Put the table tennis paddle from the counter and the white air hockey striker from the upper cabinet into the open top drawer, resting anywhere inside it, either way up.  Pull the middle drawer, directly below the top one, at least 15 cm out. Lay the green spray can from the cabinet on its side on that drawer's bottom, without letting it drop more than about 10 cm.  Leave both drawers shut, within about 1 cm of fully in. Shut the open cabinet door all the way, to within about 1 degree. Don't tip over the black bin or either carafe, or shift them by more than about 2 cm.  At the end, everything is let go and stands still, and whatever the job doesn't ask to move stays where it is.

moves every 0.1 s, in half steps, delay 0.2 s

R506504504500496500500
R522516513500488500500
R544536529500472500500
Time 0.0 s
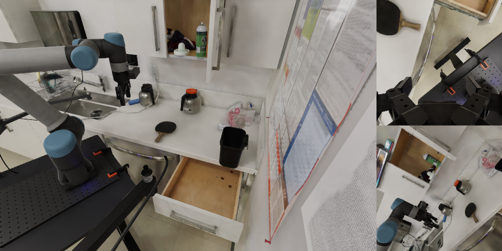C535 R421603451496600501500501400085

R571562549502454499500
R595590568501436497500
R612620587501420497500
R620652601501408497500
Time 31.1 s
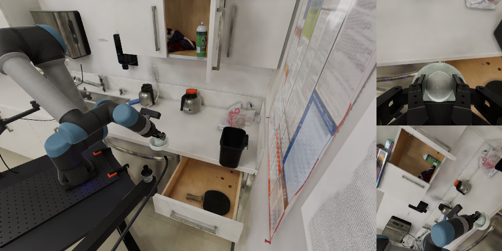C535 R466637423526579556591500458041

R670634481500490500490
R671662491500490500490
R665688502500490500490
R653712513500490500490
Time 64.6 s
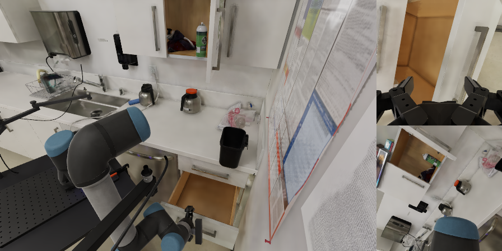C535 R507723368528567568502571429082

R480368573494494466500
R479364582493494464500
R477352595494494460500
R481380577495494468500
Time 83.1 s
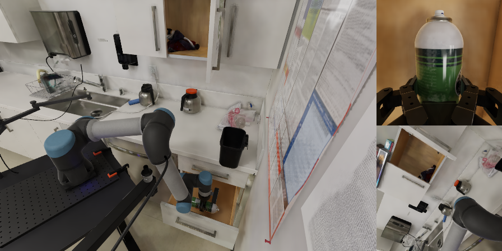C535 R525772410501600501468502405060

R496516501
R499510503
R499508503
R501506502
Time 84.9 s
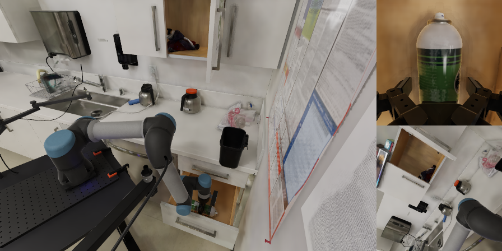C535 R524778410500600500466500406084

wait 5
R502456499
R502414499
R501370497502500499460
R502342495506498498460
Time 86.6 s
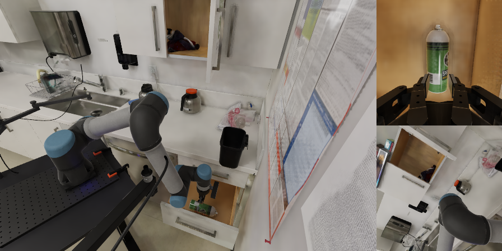C535 R522744406502599513467513406024

R477384406548496487494
R471376391555496487500
R468366377560496485500
R476394404547498487500
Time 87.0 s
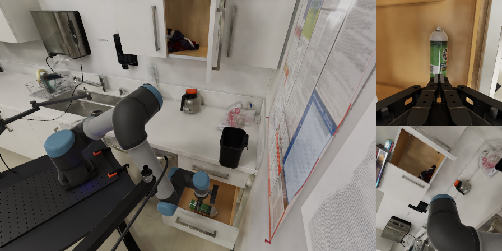C535 R519730396506595531469531410001

R475390401548498487500
R483420430535498490499
R491444450525500493499
R495464470513500495499
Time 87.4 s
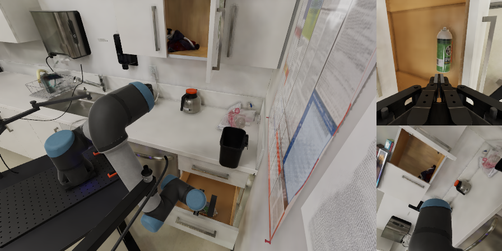C535 R515716383510585551472552419001

R502478482507500495499
R505486490
R506490494
R506492498
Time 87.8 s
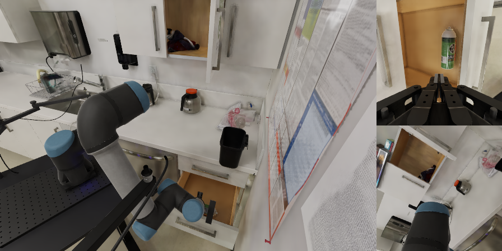C535 R513712378511581558474558423001

R504494499
R503498501
R503500501
hold
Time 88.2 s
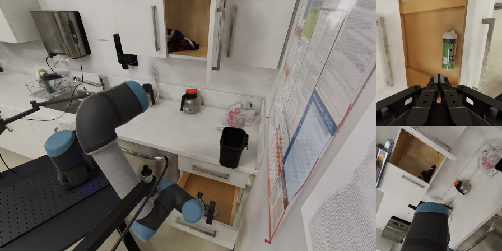C535 R514710378512580558474559424001

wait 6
R498516494503498501499
R500552477511496502499
R499604456524494502499
R495658434538492499499
R485706418551492494499
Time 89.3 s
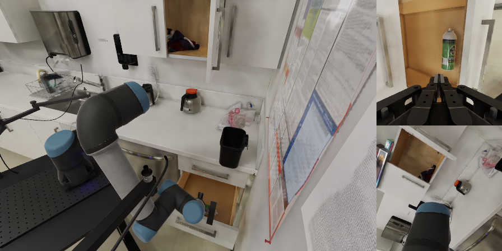C535 R515712377512580559475560424001

R471734415558494490499
R472688436547498489499
R464684443545502488499
R462666454540506486499
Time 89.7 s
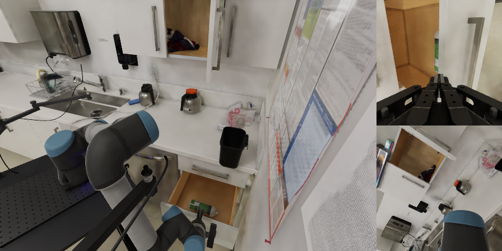C535 R514734368510568573478573435001

R464638466534506488499
R473598478524504491499
R483560487515504495499
R489532493508502497499
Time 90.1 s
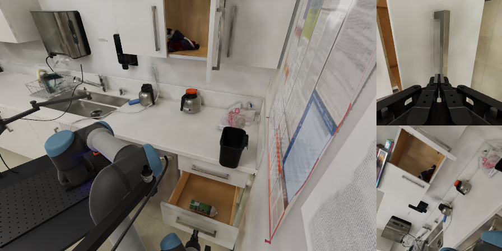C535 R510754362514554583482584449001

R494516496
R495508498
R497504499
hold
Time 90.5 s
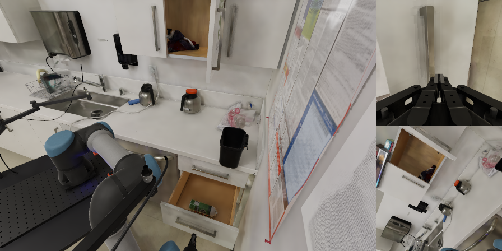C535 R508759361516550585483586452001

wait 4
R504500511
R508500523
R512500534
R514500544
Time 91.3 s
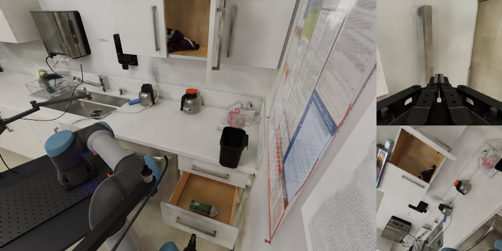C535 R508760361516550585483587453001

R515500548
R516498550
R516498550
R516498550
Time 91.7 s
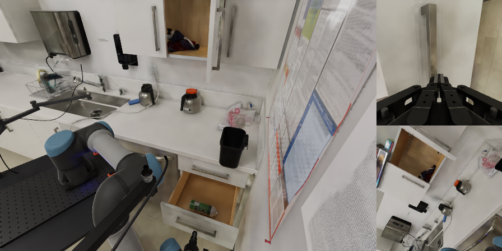C535 R510760365516550585483587453001

R513498542
R513498542
R513498542
R516498545
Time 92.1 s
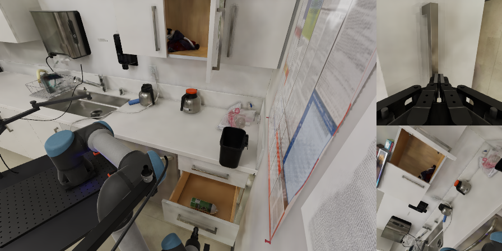C535 R512760370516550585483587453001

R518498549
R518498551
R516498551
R516498551
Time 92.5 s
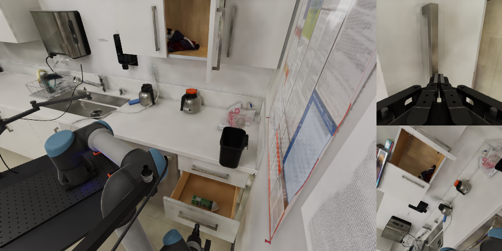C535 R513760375516550585483586453001

R515498552
R511498543
R512500545
R512500545
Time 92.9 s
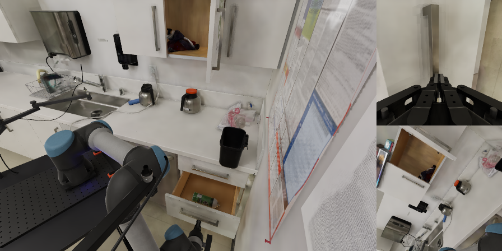C535 R516760380516550585483586453001

R513500548
R514500550
R515500552
R515500552
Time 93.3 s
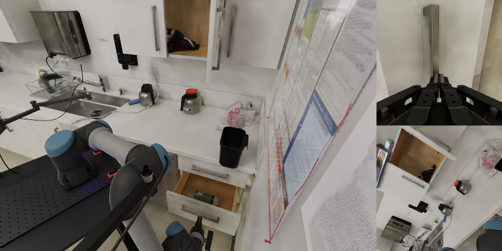C535 R517760385516550585483586453001

R515500554
R515500554
R512500545
R511500543
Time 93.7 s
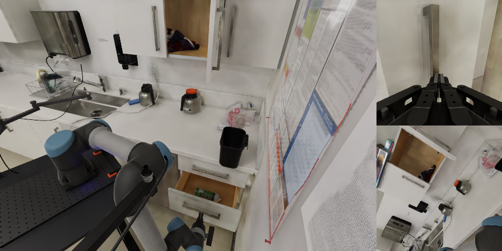C535 R519760391516550585483586453001

R512500545
R513500547
R514500550
R515500552
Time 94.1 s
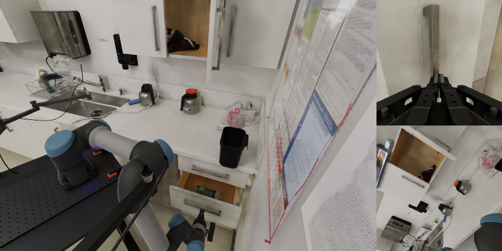C535 R521760395516550585483586453001

R515500552
R515500552
R516500551
R513500542
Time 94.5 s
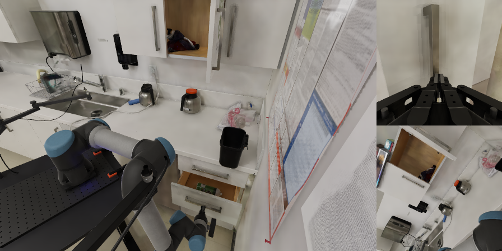C535 R523760401516550585483586453001

R513500542
R514500544
R514500546
R516500550
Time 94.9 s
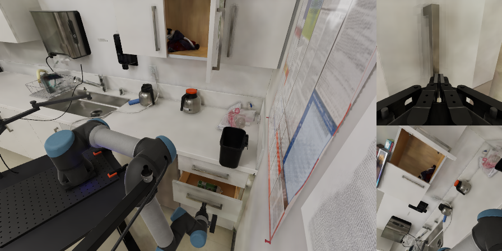C535 R525760406516550585483586453001

R516500551
R516500551
R516500551
R516500551
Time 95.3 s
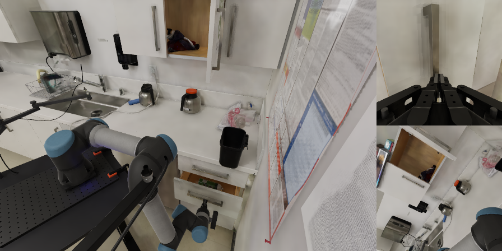C535 R526760411516550585483586453001

R513500542
R512500540
R512500538
R511500536
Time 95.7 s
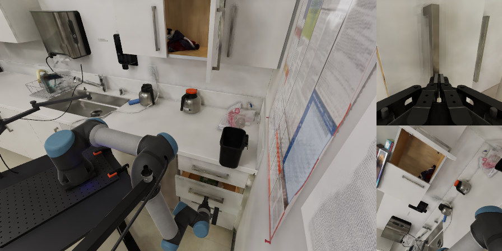C535 R528760416516550585483586453001

R511500536
R510500535
R510500533
R509500531
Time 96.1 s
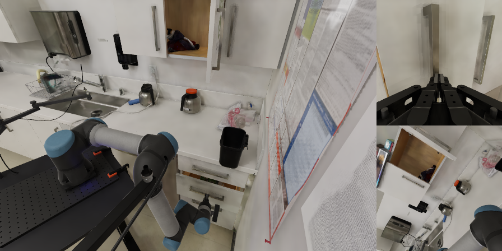C535 R530760420516550585483586453001

R508500527
R507500525
R506500523
R506500521
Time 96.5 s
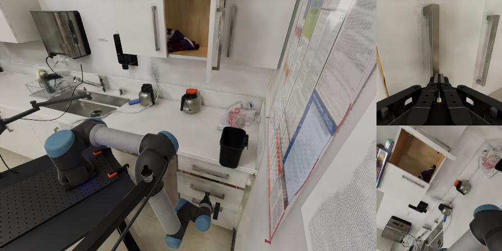C535 R531760423516550585483586453001

R505500519
R504500518
R504500518
R504500516
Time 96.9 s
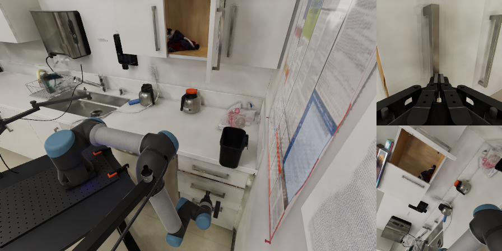C535 R532760425516550585483586453001

R504500516
R503500514
R503500514
R503500514
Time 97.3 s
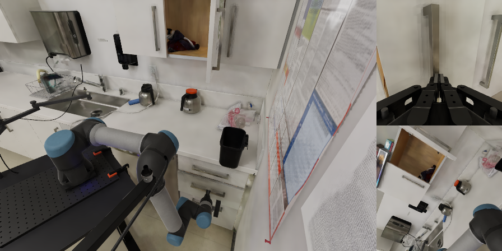C535 R532760427516550585483586453001

R503500514
R502500512
R502500512
R502500512
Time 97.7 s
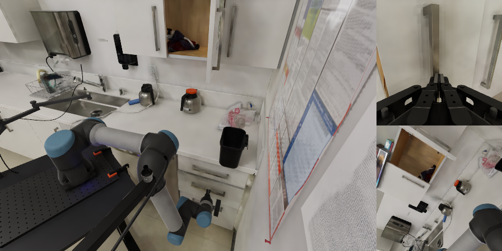C535 R532760428516550585483586453001

R502500512
R503500514
R502500512
R502500510
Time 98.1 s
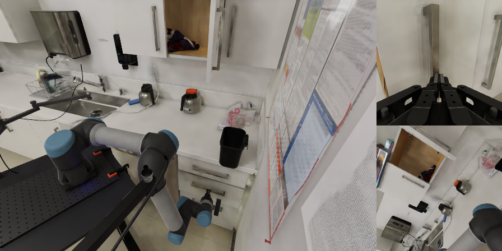C535 R533760428516550585483586453001

R501500508
R500500506
R499500504
hold
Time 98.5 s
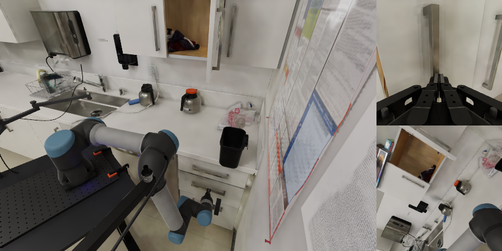C535 R533760429516550585483586453001

hold
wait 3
R488468466
R476436434
R472394417
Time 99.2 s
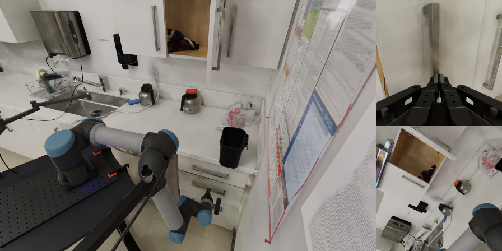C535 R533760430516550585483586453001

R473360408
R480382426
R487364447
R493352464
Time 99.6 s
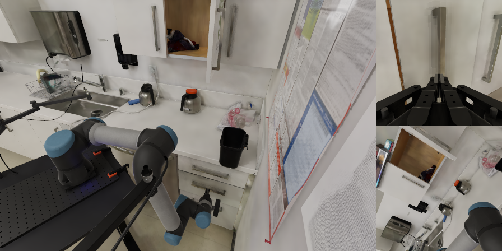C535 R530750422516549585482587453001

R499330475
R503314480
R503352486
R504348488
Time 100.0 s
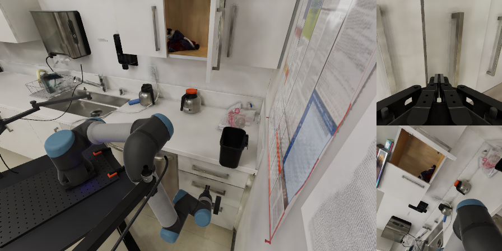C535 R529733417516549586482587453001

R504342488
R504326488
R503360490
R503352490
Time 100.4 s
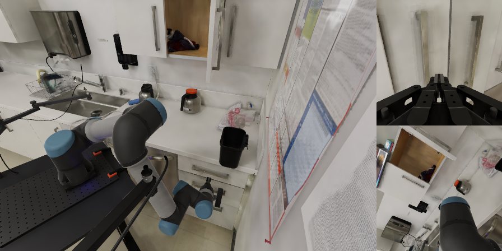C535 R529714416516549586483587453001

R502344495
R503328497
R506314504501502497499
R503352503
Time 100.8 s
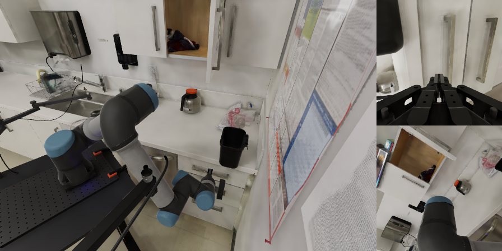C535 R530697416516549586483587453001

R503348509
R504344518501502497499
R504328524501502497499
R503362520
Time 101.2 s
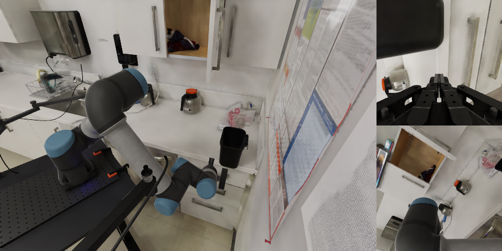C535 R530678416516549586483587454001

R504354528501504496499
R506348534502504495499
R507332542502504495499
R508320550504504494499
